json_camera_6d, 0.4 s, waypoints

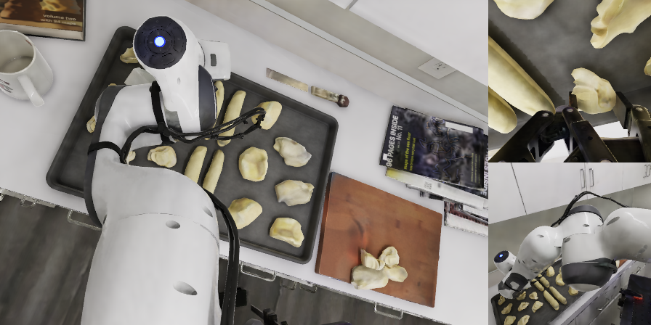R -115 -205 751, -2 -14 99, -72 -68 -11, 42. Camera 724, 32 -20 -93
{"arm": {"position": [-0.115, -0.205, 0.751], "rotation": [-0.693, 0.715, 0.090, -0.721, -0.685, -0.109], "gripper": 0.042}}

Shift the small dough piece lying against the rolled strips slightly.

{"arm": {"position": [-0.112, -0.205, 0.747], "rotation": [-0.691, 0.719, 0.082, -0.723, -0.684, -0.098], "gripper": 0.002}}
